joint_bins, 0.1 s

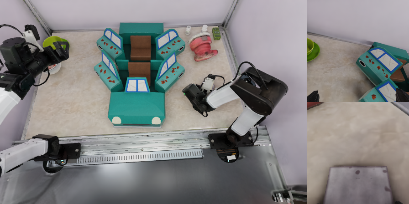R joints 41 97 23 9 55 57, 279 -341 19, 71 -47 -53, -52 -85 6, 69. L joints -11 61 53 -14 0 -21, 361 326 299, 90 -19 -38, -6 -94 34, 95. Camera -150 -26 829, 42 -3 -91, -7 -100 0

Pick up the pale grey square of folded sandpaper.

135 104 125 125 123 110 153 128 128 128 128 128 128 255
